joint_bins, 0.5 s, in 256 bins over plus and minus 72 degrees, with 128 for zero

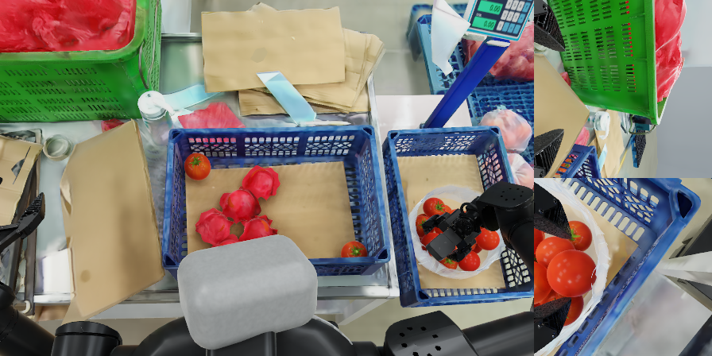R joints -59 -73 94 -70 22 -35 44, 327 -505 144, -3 6 -100, 79 61 1, 73. L joints 0 10 60 -137 -10 57 -88, 377 455 509, 90 -34 -26, -35 -94 1, 92. Camera 12 -26 1397, 38 -1 -92, -2 -100 1

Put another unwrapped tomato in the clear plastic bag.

117 117 122 120 120 119 146 204 128 128 128 128 128 128 128 255
